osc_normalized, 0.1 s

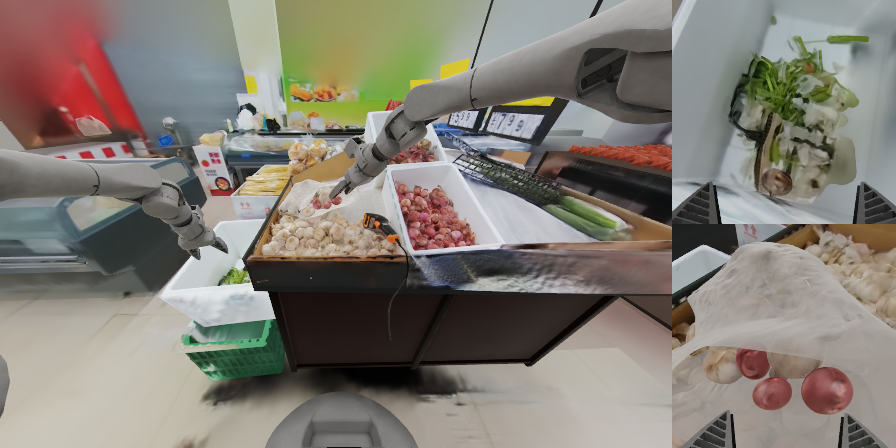R 718 8 185, 52 44 -73, 65 -76 0, 69. L 625 520 -38, 38 14 -91, 35 -94 0, 90. Base. Camera 46 24 474, 84 0 -54, 0 -100 0

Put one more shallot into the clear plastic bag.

[-0.025, 0.001, 0.031, 0.000, 0.000, 0.000, -0.18, 0.000, 0.000, 0.000, 0.000, 0.000, 0.000, -0.54, 0.000, 0.000, 0.000]
